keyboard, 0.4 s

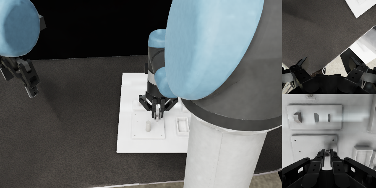R 56 668 553, -1 100 -7, 100 0 0, 12. L -279 406 424, -2 100 1, 80 2 -60, 85. Camera 717, 0 72 70, 100 0 0

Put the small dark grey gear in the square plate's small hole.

R> f4 s2 i2 x9
